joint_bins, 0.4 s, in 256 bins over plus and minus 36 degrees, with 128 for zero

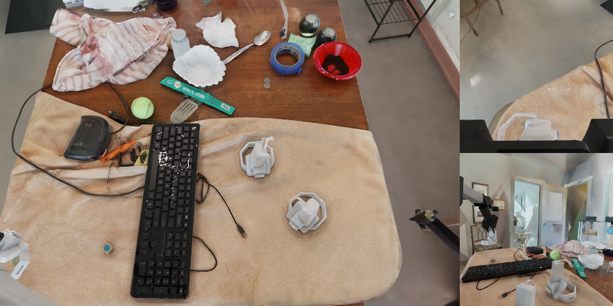R joints 49 129 124 -41 3 2, 383 424 167, 49 49 -72, 71 -71 1, 35. Camera 155 -3 767, 38 -14 -91, -35 -94 0

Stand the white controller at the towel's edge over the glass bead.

128 128 128 128 128 128 0
